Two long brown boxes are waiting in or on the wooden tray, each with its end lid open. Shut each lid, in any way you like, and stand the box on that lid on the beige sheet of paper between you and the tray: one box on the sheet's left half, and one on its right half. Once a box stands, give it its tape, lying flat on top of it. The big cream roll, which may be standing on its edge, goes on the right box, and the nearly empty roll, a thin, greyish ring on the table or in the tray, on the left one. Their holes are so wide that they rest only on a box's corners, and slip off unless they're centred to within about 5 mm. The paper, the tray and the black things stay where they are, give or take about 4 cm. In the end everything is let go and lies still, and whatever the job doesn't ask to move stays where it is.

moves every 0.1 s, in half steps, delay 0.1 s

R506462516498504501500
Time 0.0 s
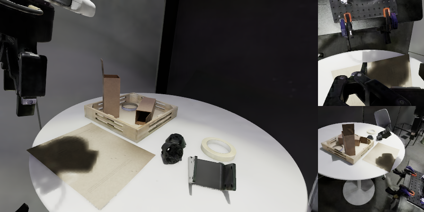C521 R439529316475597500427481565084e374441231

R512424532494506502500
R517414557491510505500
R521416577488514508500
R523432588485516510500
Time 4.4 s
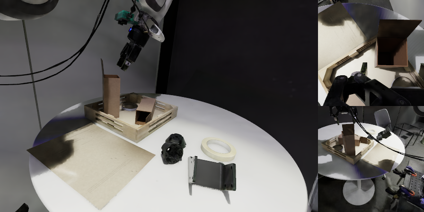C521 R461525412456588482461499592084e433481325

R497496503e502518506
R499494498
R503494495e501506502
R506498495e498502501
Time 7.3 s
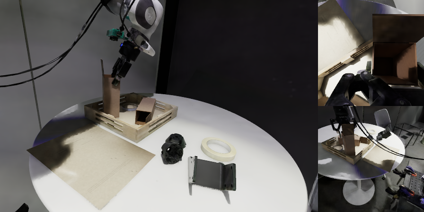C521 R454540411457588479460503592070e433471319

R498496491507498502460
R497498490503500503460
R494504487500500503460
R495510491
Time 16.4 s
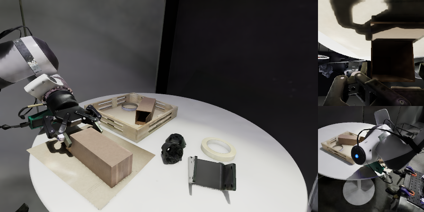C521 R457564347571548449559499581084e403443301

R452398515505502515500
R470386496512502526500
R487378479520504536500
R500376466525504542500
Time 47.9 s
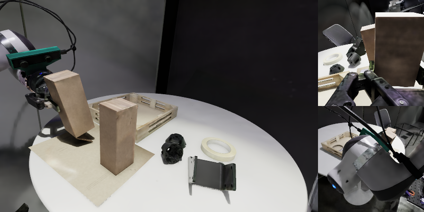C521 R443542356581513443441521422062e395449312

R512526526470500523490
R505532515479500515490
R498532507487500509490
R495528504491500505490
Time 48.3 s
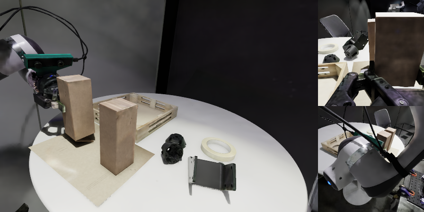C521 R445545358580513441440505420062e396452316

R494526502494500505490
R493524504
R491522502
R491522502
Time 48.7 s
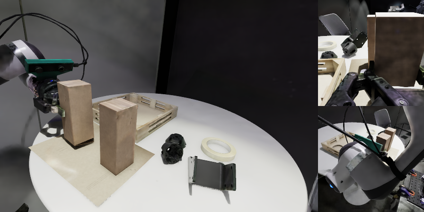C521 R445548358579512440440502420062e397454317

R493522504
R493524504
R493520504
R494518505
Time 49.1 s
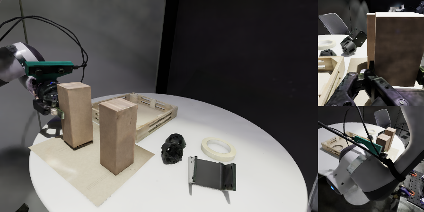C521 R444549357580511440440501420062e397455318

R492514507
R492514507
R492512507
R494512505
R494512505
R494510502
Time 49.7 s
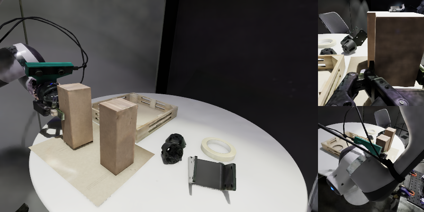C521 R444551358580512441440501420062e397455319

R496506501
hold
hold
hold
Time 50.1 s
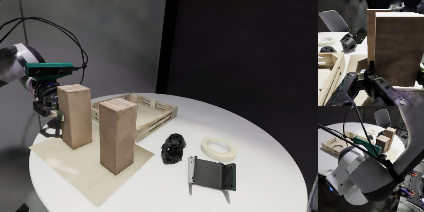C521 R444551358579513441440501420062e397456319

hold
hold
hold
hold
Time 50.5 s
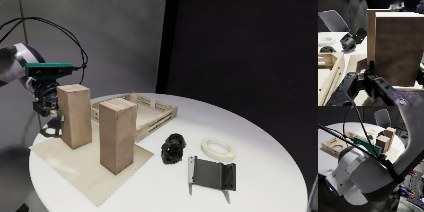C521 R443551358579513440440501420062e396456319

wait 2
R502502499500500500522
R502502499500500500522
R502502499500500500522
R502500499500500500515
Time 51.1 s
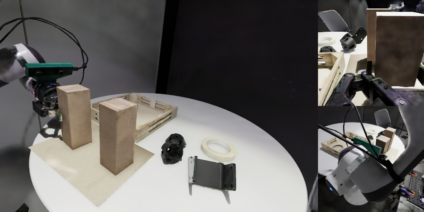C521 R444552358579513440440501420073e396456319

R500498500500500500505
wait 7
R488486508
R479478515
R459460530
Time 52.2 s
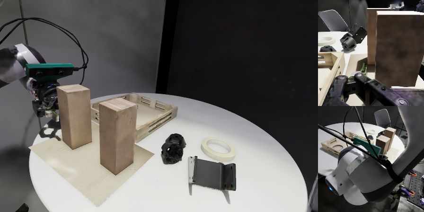C521 R443552359579514440440501420083e396456319

R445446540
R453440553506500510500
R470442563513498521500
R493444569520500533491
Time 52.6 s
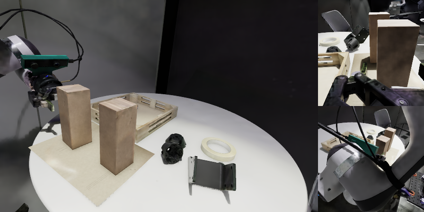C521 R437546365579517442440503420083e394455319

R513448570527500540491
R524454574531498545489
R530458575532498546500
R530466575532496546492
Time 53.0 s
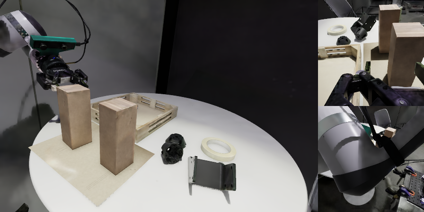C521 R437539377575539446440505420071e396451313

R526472576532496546495
R527484577530496548491
R530494577530494548494
R535508581529494546491
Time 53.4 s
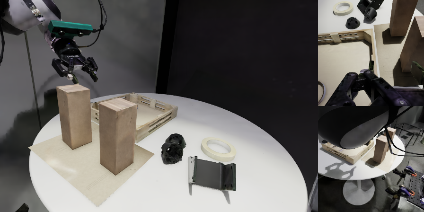C521 R441535389563565456439506421061e400447308

R539518582529494546495
R542530580528494545490
R545540580527494543494
R535538562519496534500
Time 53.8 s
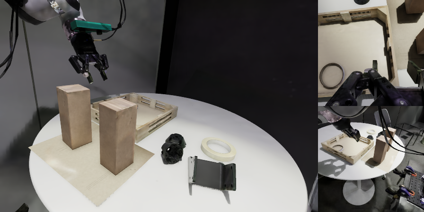C521 R447536401546584470439506421049e405446306

R535548562516496531494
R533558566516494534494
R532558565515494532500
R540564565515494532494
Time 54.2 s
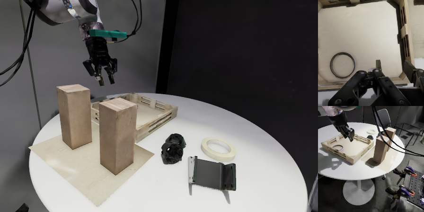C521 R452541410532593480438505422041e410449308

R545568567516494531494
R542568567516494531500
R532556552511494525500
R526550546510492523494
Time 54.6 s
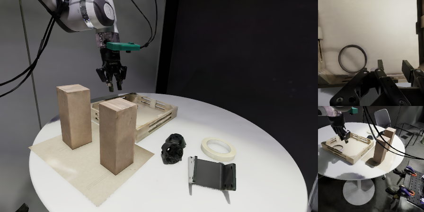C521 R458549418518598489437503422035e417454312

R518544542508492519494
R515540539508492519500
R516536534509494516500
R515534529507494515500
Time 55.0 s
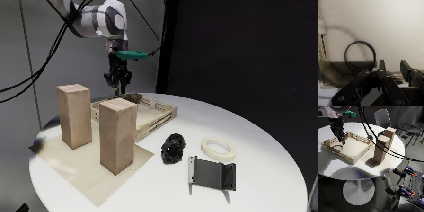C521 R462554423510599494438502422029e422458315

R512530524505494512500
R510528521503494510500
R508526519503494510500
R508526519503494510500
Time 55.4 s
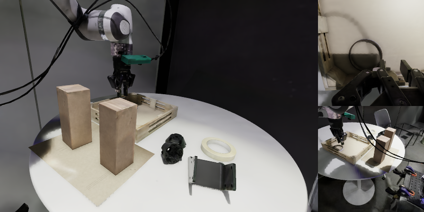C521 R463557426505600497438501422029e424461316

R510526518503494510500
R509522513502494509500
R506520510502494506500
R504516507501494504500
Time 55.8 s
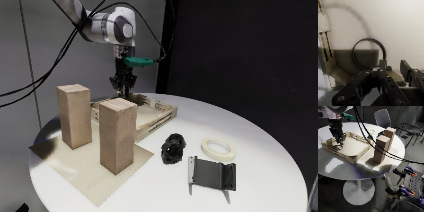C521 R464559428503600499438501422029e426463317

R501514504501494504500
R500514503501494504500
R501514502501494504500
R503512500500494503500
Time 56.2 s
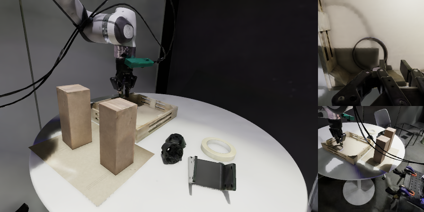C521 R464559429502600499438501421029e426464318

R503510500
R501504502
hold
hold
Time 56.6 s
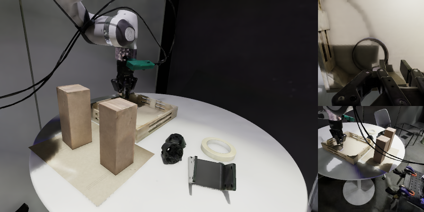C521 R465561429501600499440500420029e427465318

hold
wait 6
R499526498
R500554500
R498570501
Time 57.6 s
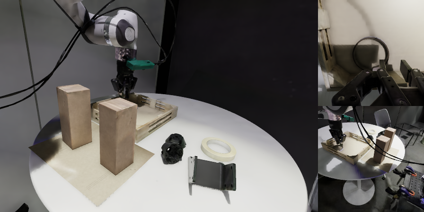C521 R465561429500600499440500420029e428466318

R500578503
R503562503
R506544500
R506522500502502496471
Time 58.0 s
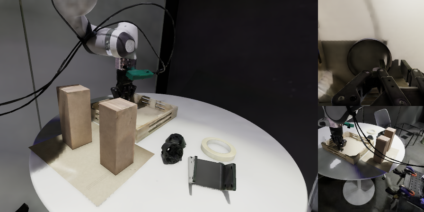C521 R464571429498600499440498420029e429469320

R507508499500502494471
R506502498500502494474
R506502498500502494484
R506502498500502494494
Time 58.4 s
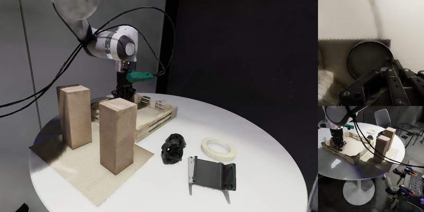C521 R464573429498600499440498420005e430470321

R506502498
R503502497
hold
hold
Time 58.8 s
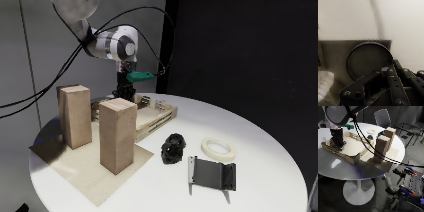C521 R465573430499600499440499420003e430470321

R499500496
R499502496
R499500496
R499484496
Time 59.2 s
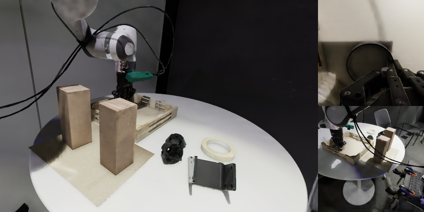C521 R465573430501600500440500420003e429470321

R499468496
R495432478498516501497
R487396461500530503497
R476372429500544503497
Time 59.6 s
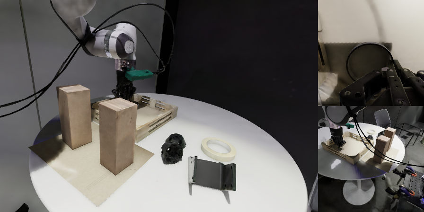C521 R465570430502600500437501423003e428467319

R465362401500550506497
R458362381500552506497
R465402401498538507497
R462406398498538507497
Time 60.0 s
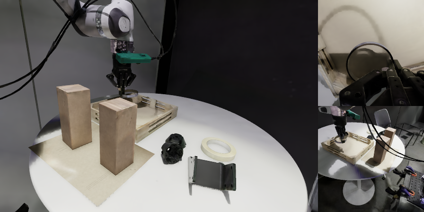C521 R463552420502600502420503440003e423454309

R458408396499542508497
R454396389499548508497
R447390380501550507497
R441390374500550506497
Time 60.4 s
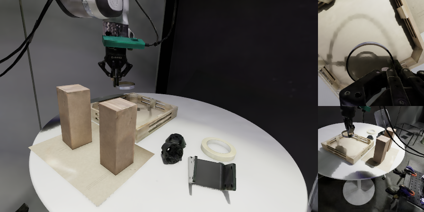C521 R459539407501600502409502459003e415443297

R438408379500544506497
R438428388498536504497
R441442398498532504497
R454462428500522506497
